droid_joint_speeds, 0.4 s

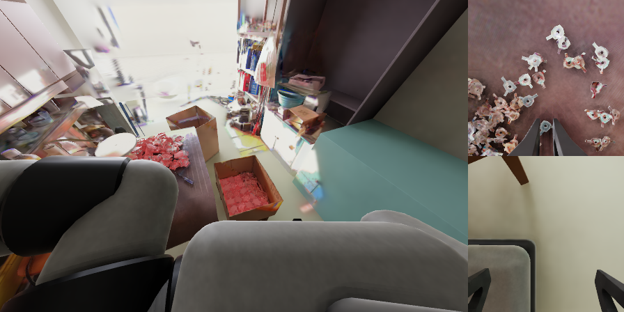R joints 43 26 5 -101 11 31 -5, 240 -274 -282, 38 1 -93, 0 -100 -1, 89. L joints -6 110 -40 -117 50 16 -23, 311 447 13, 18 -14 -97, -60 -80 0, 11. Torso joints 474. Base. Camera 65 62 563, 69 0 -72, 1 -100 1

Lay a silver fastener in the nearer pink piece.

[0.00, 0.00, 0.00, 0.00, 0.00, 0.00, 0.00, 0.01, -0.15, 0.22, -0.06, -0.04, 0.16, -0.05, -0.07, 1.00, 0.000, 0.000, 0.000, 0.000]
